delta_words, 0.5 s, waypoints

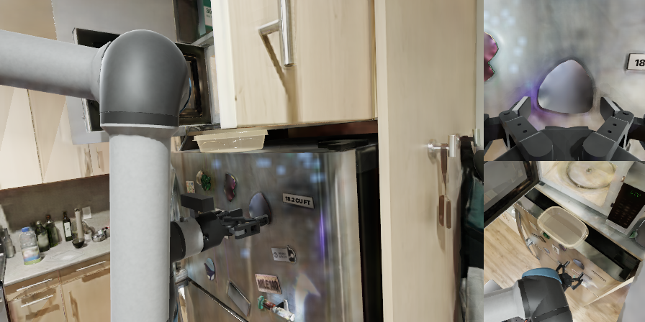R 8 195 633, 78 1 63, 63 -1 -78, 85. Camera -29, -1 10 100, 100 8 0

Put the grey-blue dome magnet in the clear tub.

R right 15 up 3 away 13 tipaway 1 close 11
